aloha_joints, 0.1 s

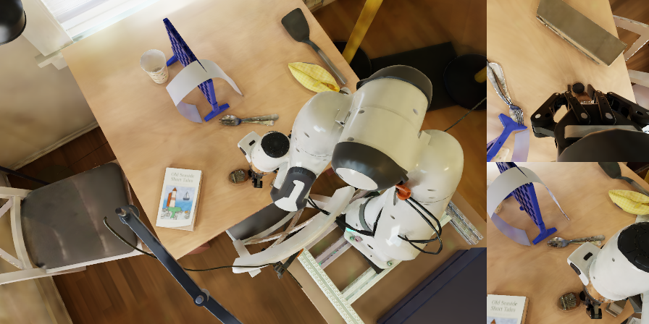R joints 20 21 4 -159 -9 187 -17, 344 188 21, 8 10 -99, -77 64 0, 45. Camera 161 366 1236, 19 -13 -97, -60 -80 -1
[0.353, 0.374, 0.067, -2.769, -0.151, 3.263, -0.296, 0.51]

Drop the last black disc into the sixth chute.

[0.361, 0.380, 0.062, -2.769, -0.148, 3.267, -0.295, 0.50]
